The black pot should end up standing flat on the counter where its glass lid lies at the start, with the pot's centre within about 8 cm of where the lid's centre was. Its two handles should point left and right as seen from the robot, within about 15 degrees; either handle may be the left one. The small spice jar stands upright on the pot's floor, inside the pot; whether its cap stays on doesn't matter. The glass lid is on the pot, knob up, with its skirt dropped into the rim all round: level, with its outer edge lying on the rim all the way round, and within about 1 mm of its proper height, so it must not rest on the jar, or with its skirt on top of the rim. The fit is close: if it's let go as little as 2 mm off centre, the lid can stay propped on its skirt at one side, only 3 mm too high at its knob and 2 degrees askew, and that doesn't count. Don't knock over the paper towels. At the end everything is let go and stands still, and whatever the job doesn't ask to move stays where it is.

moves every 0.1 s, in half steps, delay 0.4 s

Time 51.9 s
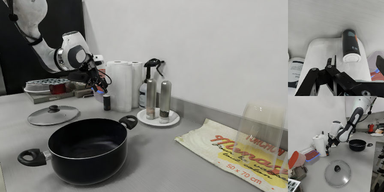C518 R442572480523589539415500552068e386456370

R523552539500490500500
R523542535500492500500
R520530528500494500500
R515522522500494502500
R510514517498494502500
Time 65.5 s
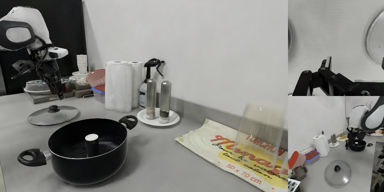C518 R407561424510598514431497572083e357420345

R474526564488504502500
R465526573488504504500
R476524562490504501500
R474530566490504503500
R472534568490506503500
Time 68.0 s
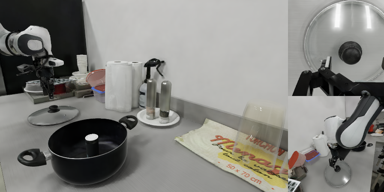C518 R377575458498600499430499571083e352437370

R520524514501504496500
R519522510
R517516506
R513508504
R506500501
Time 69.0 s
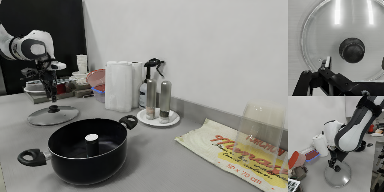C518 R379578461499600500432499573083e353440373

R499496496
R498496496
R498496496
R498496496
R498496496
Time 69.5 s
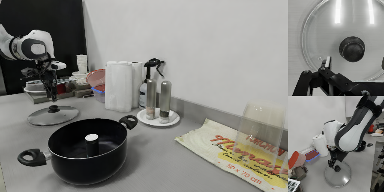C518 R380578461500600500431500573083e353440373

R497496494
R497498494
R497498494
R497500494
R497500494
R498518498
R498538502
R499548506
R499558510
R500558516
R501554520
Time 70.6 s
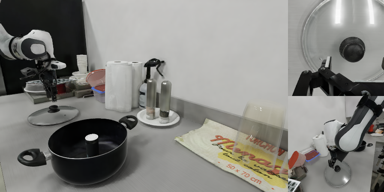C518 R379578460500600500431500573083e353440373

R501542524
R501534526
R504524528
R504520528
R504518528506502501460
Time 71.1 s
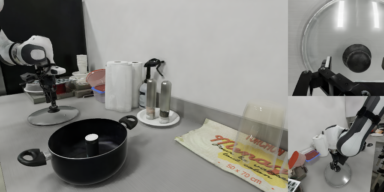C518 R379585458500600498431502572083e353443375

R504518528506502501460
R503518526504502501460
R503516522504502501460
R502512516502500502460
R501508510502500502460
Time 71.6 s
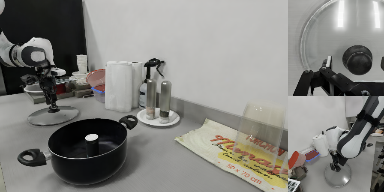C518 R379586459500600499431501572071e353444376

R501504504500500502460
R498504500500500502460
R498504498500500502460
R498504498
R498504496
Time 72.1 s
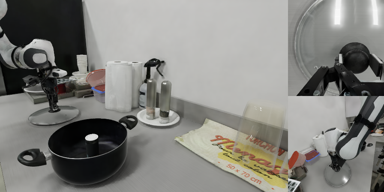C518 R380588461500600500431500573046e354446377

R498504496
R498504496
R498470496
R498434496
R499386494498502500490
R501340490498504502490
R502350488
R516336468498506500490
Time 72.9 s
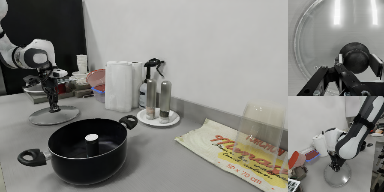C518 R380588462500600501432499573046e354445376

R529336444498510500490
R525372440496508499490
R539380414496508499490
R553384394496508499490
R560400383496508499490
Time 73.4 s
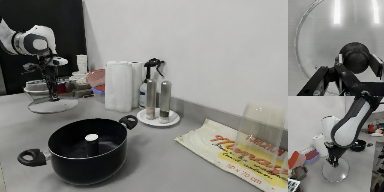C518 R382567462498600501434498575046e354436368

R563412379496506499490
R557424382
R538438404
R536448407498500496490
R538452404
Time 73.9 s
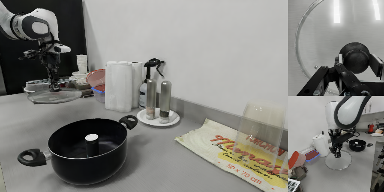C518 R392555451496600500439498580046e356428359

R545456399498500498490
R539458414
R541458412500500498490
R543460412
R546462405500500498490
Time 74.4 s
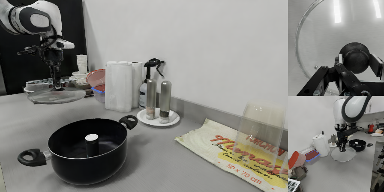C518 R401552438496600499442499582046e358423350

R536462419
R540462416501500496490
R540464416
R545464410501500496490
R536466421
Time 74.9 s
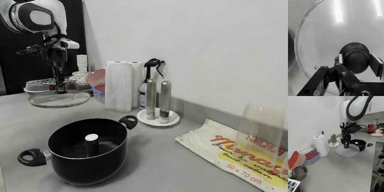C518 R411551425495600498445499583046e360420344

R538466418502500498490
R540466418
R545466412502500498490
R535466425
R534468423502500498490
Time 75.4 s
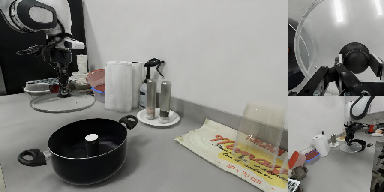C518 R421551412495600497448499585046e361418339

R536468421
R541470414502500498490
R531470425
R532470423
R534470423502498498490
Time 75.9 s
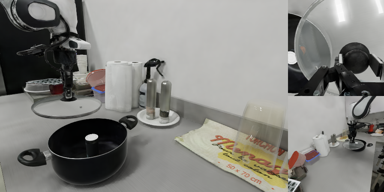C518 R430551400494600497451499587046e363417335

R540470416500500498490
R531470429
R533476427
R529478430500498498490
R529482430
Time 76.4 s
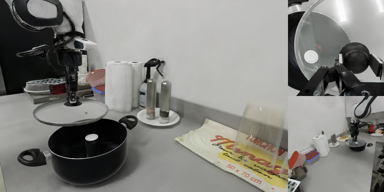C518 R439551388494600498453499588046e365417333

R528484434
R518484449
R513490460
R510494468
R509498473
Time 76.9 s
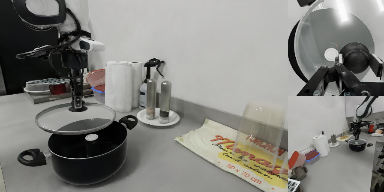C518 R447551377494600497455499589046e367417331

R507498475
R507496477
R505494479
R505492479
R506492481
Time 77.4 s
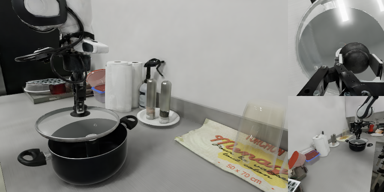C518 R450552372494600497454500589046e368417330

R504488485
R501486490
R497482494
R498482496
R498480496
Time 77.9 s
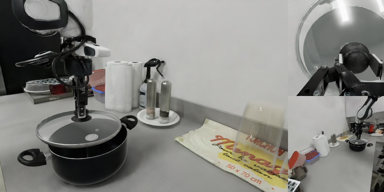C518 R452554368494600496454501589046e370418331

R496482499
R494482501
R492484501
R488490502
R488496500
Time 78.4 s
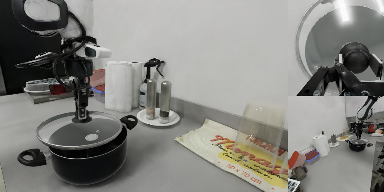C518 R453554368495600496453501588046e369418331

R490500497
R494502497
R498502496
hold
hold
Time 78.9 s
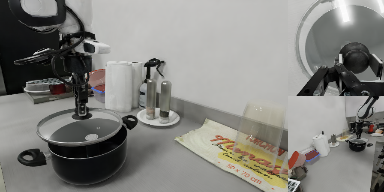C518 R452552368495600498453499588046e368417329

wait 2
R504506501
R506512501
R506514501
R508520503
R508526503
R511528505
R513532506
R515532510
R518532512
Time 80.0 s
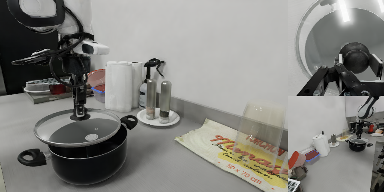C518 R451553367494600497453500588046e369417330

R518532512
R520532514
R520530514
R522530513
R522532513
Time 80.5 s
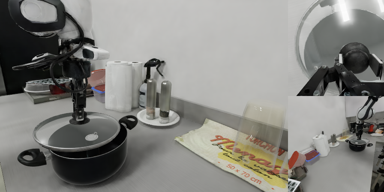C518 R451556367493600497453500588046e370418331

R524530513
R528528513
R530526514
R534522516
R537518517
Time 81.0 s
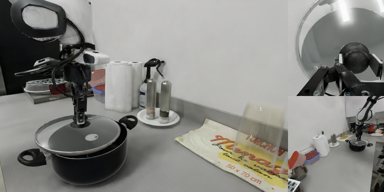C518 R451559368493600497453500588046e371419333

R532516516
R532516514502506500490
R530516514502508500490
R530516514502516500490
R528516515500522500490
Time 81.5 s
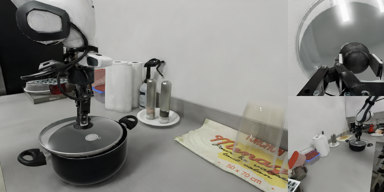C518 R454560369494600497453500588046e373421336

R526516515500528500490
R524516513500530500490
R522518511500530502490
R519520510500530502490
R519524510498528502490
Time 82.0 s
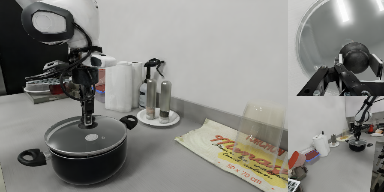C518 R457560371495600498461500592046e374422337

R521528509498528500490
R521526509498522500490
R521530509500516500490
R521532507500510500490
R521536507498508498490
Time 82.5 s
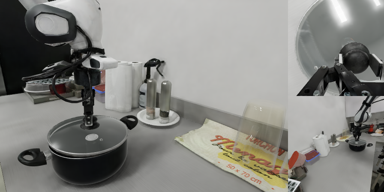C518 R457562371494600499474499597046e375423338

R521538507498508498490
R523540509500508498490
R525542509500506498490
R523542507500506498490
R523542507
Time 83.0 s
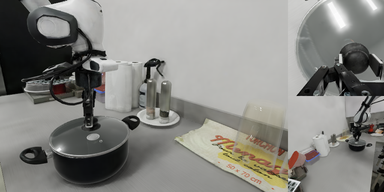C518 R457563372493600499477499597046e376424339

R521542505
R521542505
R521542505
R521542505
R521542505
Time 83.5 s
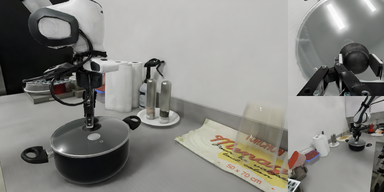C518 R458563372493600500478498598046e376424340

R521542505
R510520503
R500500500
R500500500498504498520
R500500500498504498520
R500500500498504498520
R498502498498504498513
R497510494
R495514493
R493516495
R496514497
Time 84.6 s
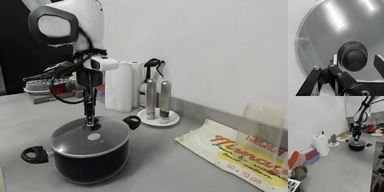C518 R458561373494600501478498598066e376423339

R500510500
R502508502
R504506501
R506504501
R508474503500512498511
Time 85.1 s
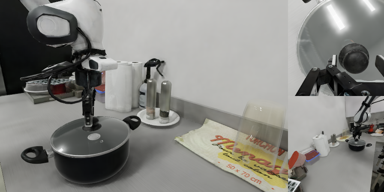C518 R457562372493600499480499598066e376423339

R509444505500522498511
R529434522500534498511
R545430539502542498500
R539446533500532500500
R545468537500534502491
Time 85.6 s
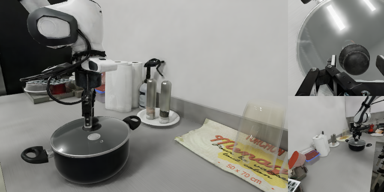C518 R458561372495600499486500599077e376423339

R554486541498538502491
R567500550498546502485
R574508559498550502492
R579514562498552502484
R581514566498552502491
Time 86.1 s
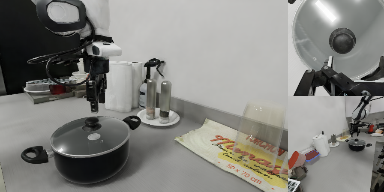C518 R465553378497600501507499600070e376424340

R581514566500552502484
R583512568500552502492
R583514566500550502484
R581514564500548502491
R563510548501536504493
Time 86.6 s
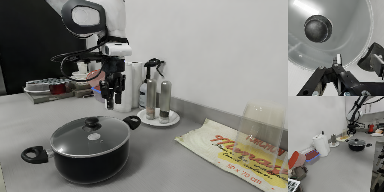C518 R478555388500600500539500592051e382432349

R556514541502532504500
R549514536502530504500
R547512532502528504500
R540510531502524504500
R529506524502516504500
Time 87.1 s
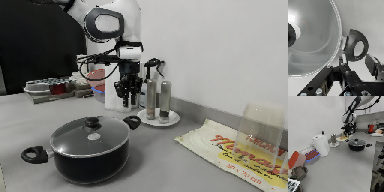C518 R489558398501600499563500578034e388442357

R520508518504512503500
R514508512504510503500
R509508509504510503500
R509508509504510503500
R509510509504510503500
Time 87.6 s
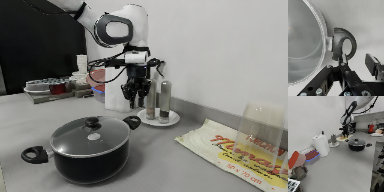C518 R494562402502600498573500568034e392449360

R511510511504508501500
R511506511504506501500
R511500511506504501500
R511494511506502501500
R511492511506502501500
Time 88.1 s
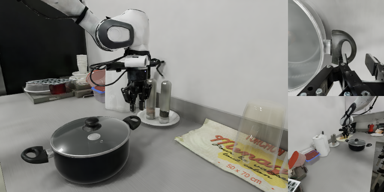C518 R494565402501600498576501565034e393451361

R511490509506502501500
R511490509506502501500
R509492507
R506496503
hold
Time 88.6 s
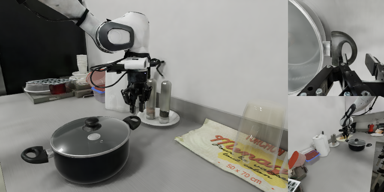C518 R494566402501600498577501564034e393452362

hold
hold
hold
hold
hold
